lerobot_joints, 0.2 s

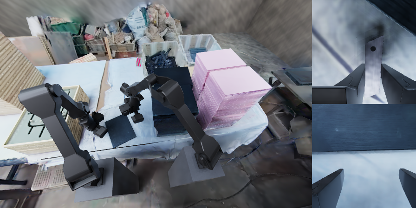R joints 38 144 95 -36 -15 -71, 335 87 83, -10 26 -96, 94 33 -1, 60. L joints 18 133 53 -10 0 55, 286 322 26, -1 0 -100, -60 -80 1, 14. Camera -80 -8 766, 58 -9 -81, -14 -99 0
{"right_j1.pos": 38.1, "right_j2.pos": 143.6, "right_j3.pos": 94.8, "right_j4.pos": -36.2, "right_j5.pos": -15.2, "right_j6.pos": -70.7, "right_grip.pos": 70, "left_j1.pos": 17.5, "left_j2.pos": 133.4, "left_j3.pos": 53.3, "left_j4.pos": -10.3, "left_j5.pos": 0.2, "left_j6.pos": 54.7, "left_grip.pos": 16}

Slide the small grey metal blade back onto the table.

{"right_j1.pos": 38.1, "right_j2.pos": 143.6, "right_j3.pos": 94.8, "right_j4.pos": -36.2, "right_j5.pos": -15.2, "right_j6.pos": -70.7, "right_grip.pos": 70, "left_j1.pos": 17.8, "left_j2.pos": 134.1, "left_j3.pos": 53.6, "left_j4.pos": -10.0, "left_j5.pos": -0.2, "left_j6.pos": 55.0, "left_grip.pos": 0}
